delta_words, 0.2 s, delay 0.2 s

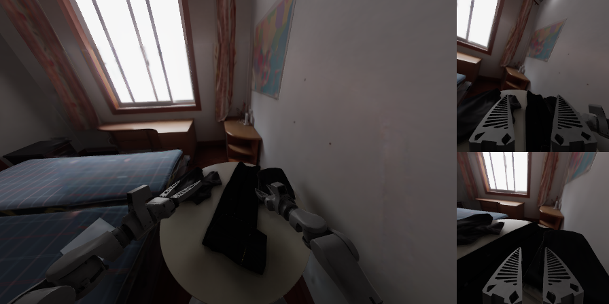R 176 564 491, -23 43 87, 95 -8 29, 58. L -179 407 390, 46 14 87, 84 -37 -39, 119. Base. Camera 668, -1 54 84, 100 2 0

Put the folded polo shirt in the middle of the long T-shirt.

R right 43 up 16 away 73 tipnear 1 cw 11 open 1 L right 0 tipaway 0 B500500500
